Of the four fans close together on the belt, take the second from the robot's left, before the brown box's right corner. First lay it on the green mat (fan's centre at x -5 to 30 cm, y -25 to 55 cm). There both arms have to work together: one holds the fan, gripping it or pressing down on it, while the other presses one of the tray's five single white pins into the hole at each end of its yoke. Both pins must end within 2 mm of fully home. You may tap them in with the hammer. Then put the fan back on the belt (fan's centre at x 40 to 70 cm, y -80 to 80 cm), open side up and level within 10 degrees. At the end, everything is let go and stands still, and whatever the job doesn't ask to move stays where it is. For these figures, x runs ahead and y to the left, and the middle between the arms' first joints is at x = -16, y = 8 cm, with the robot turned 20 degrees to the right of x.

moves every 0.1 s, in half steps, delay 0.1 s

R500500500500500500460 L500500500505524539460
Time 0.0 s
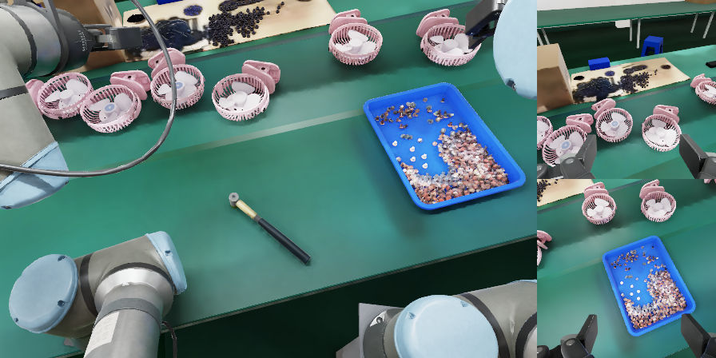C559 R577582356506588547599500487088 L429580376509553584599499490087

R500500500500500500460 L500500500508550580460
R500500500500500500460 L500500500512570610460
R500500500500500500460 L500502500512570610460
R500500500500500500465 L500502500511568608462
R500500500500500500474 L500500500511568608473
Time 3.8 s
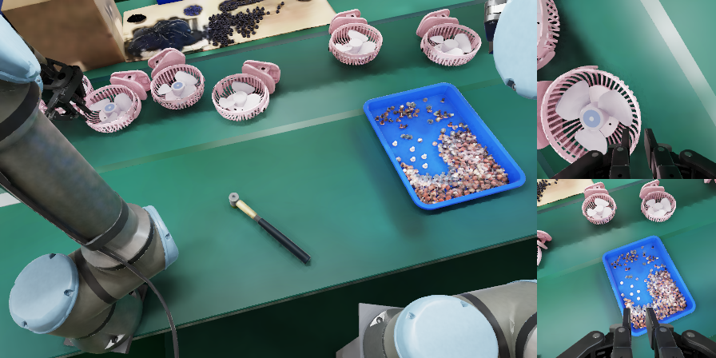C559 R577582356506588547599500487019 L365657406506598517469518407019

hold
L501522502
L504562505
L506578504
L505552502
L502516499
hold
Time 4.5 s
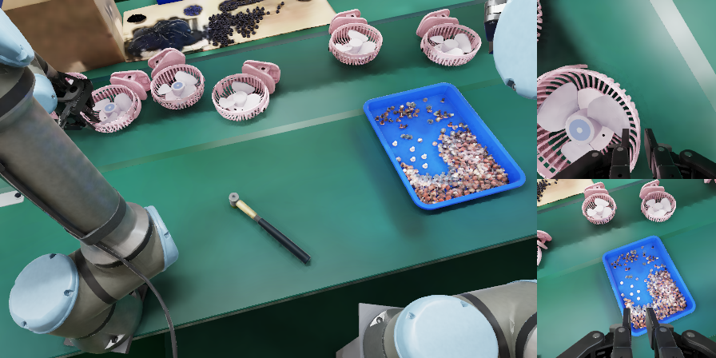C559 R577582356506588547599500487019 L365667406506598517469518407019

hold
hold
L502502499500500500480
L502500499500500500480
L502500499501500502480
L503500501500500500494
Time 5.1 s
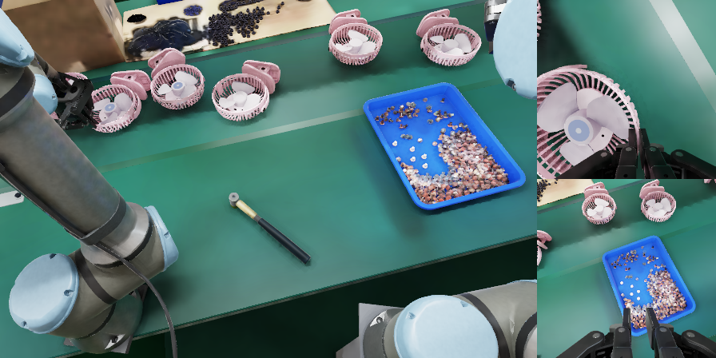C559 R577582356506588547599500487019 L365667406506598517469518407006

L501500502500500500493
L501500502500500500493
hold
hold
hold
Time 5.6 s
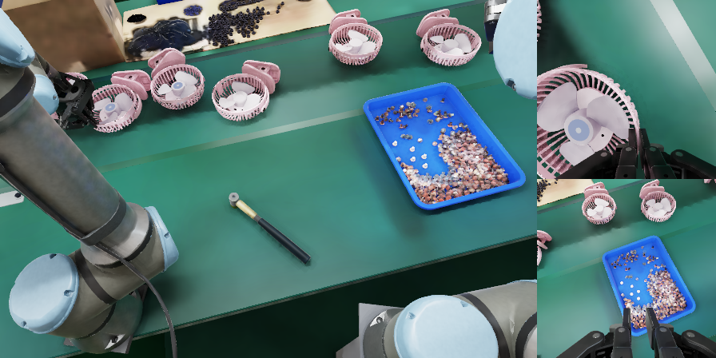C559 R577582356506588547599500487019 L365667406506598517469518407006

hold
L501484491
L502442468
L507394439
L514368417
L522380414
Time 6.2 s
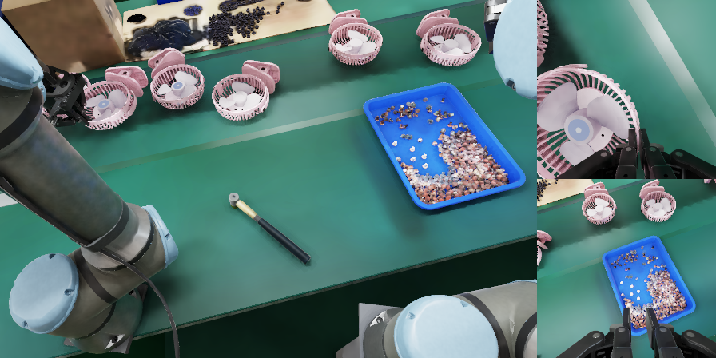C559 R577582356506588547599500487019 L367653397506598517469518407006

L520416434
L510462467
L504490492
hold
hold
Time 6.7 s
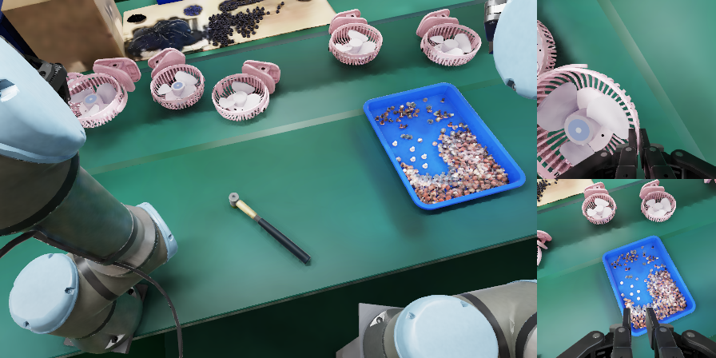C559 R577582356506588547599500487019 L369642389505598517469518407006

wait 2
L503500501
L515500506
L534500512497498499493
L554498517
L571498522495494498493
L587496525496494499493
L602496527496492499493
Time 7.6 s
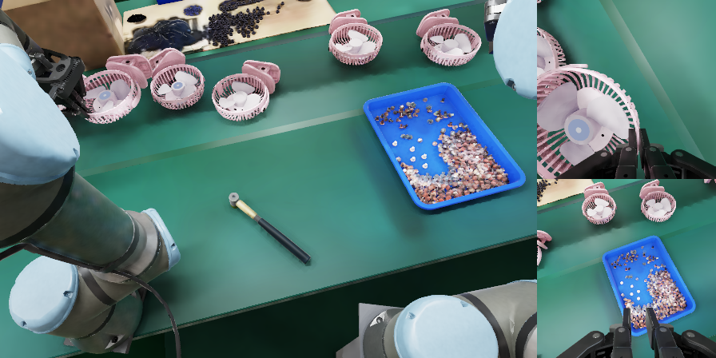C559 R577582356506588547599500487019 L382642393506599515472516405006

L618496523496492499493
L631496519494490500493
L644496512494490502493
L654496505495490504493
L661496494497488503493
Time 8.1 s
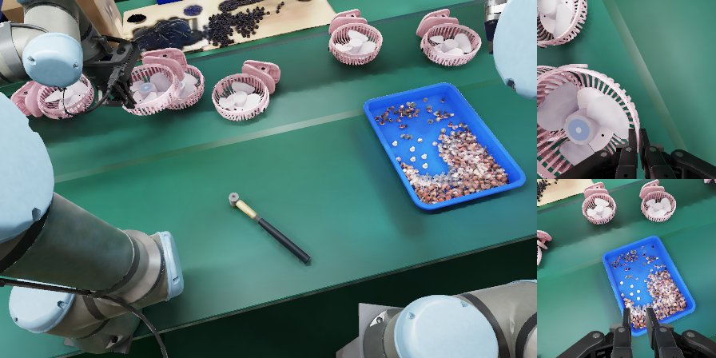C559 R577582356506588547599500487019 L412641397505599511479512403006

L666494486499488503493
L668494472499488503493
L671494461501490504493
L667494450501488504493
L663496438503488503494
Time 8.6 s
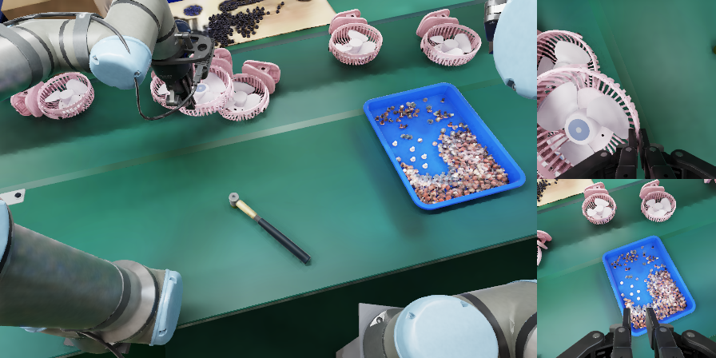C559 R577582356506588547599500487019 L450640390501599511487511401006

L655494433503488501493
L645494423504490501493
L634494421504490501493
L620496417506492500493
L606496422506492500493
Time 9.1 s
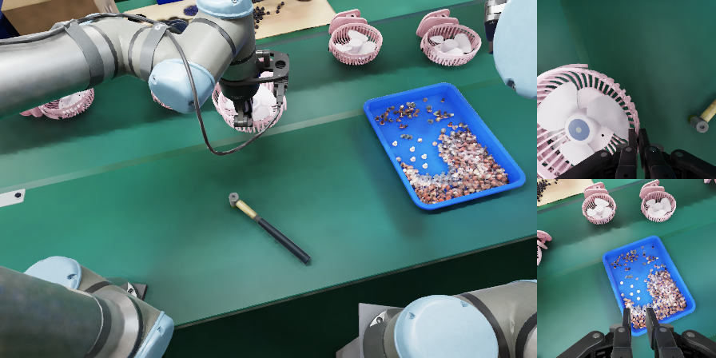C559 R577582356506588547599500487019 L483639373500599514496514401006

L591496425506492500494
L577494434506494500493
L558496442504496499493
L542496456
L525498475502496499494
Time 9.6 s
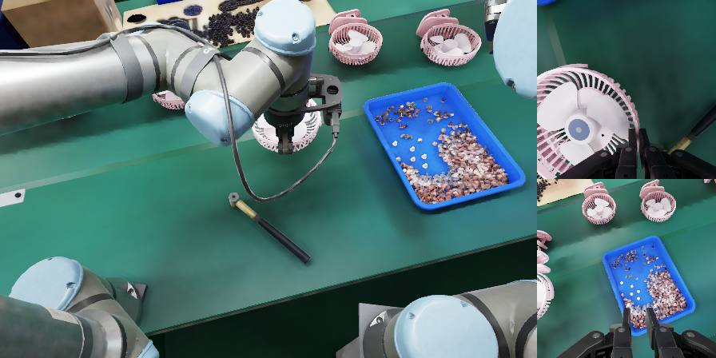C559 R577582356506588547599500487019 L499639358500598518500518402006

L511498490
hold
hold
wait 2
L505516502
L517560501
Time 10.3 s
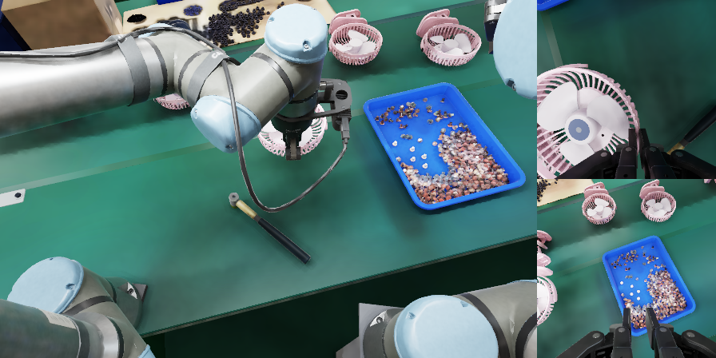C559 R577582356506588547599500487019 L501639357500598518501518402006

L530612496
L534646488
L528640484
L518602483
L507550489
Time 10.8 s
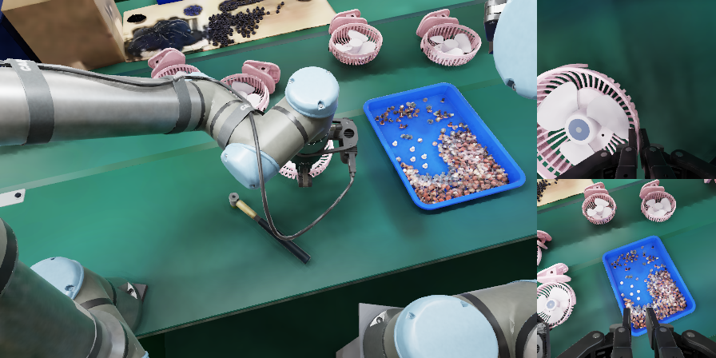C559 R577582356506588547599500487019 L507666355500598518501518402006

L501514496
hold
hold
hold
L498500501500500500514
L500500500500500500513
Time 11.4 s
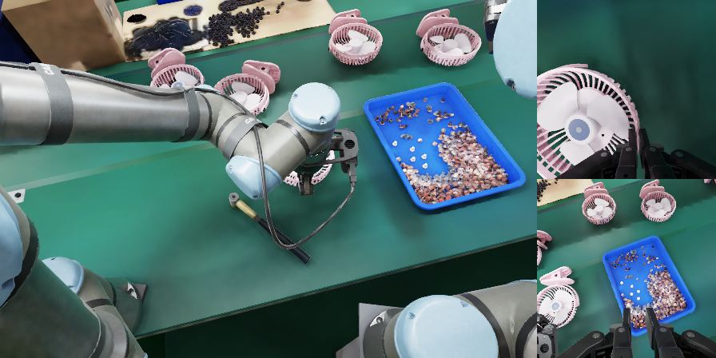C559 R577582356506588547599500487019 L508667354500598518501518402006

L499488498500500500513
L501476496500500500505
L500464494
L502464493
L500466494
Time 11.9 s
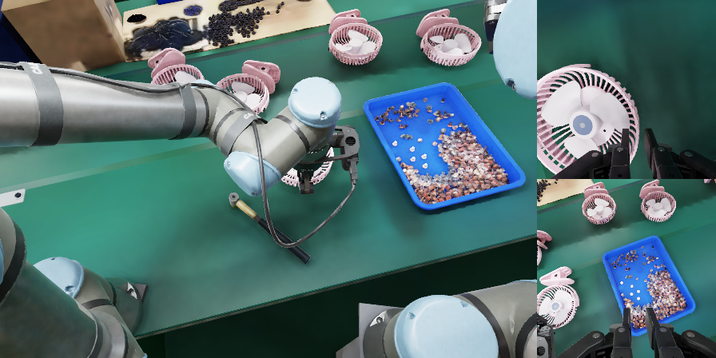C559 R577582356506588547599500487019 L507663353500598518501518402019

L501478497
L502490499
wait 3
L494500502497502499500
L478502510490502497500
L451504519481504494500
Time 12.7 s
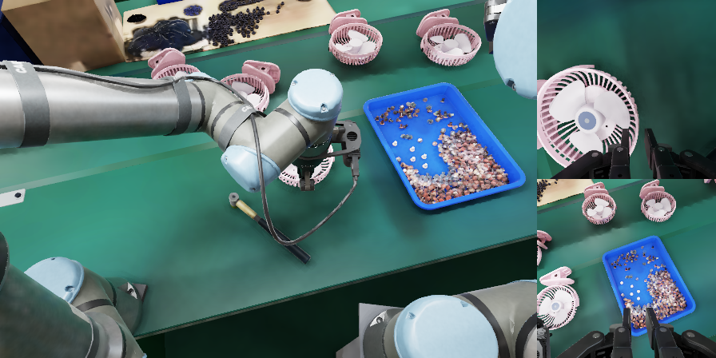C559 R577582356506588547599500487019 L507660353501599517500517401019

L428506524473504490500
L414504525469504483500
L405498526468504473500
L405490526471504463500
L409482525474502456500
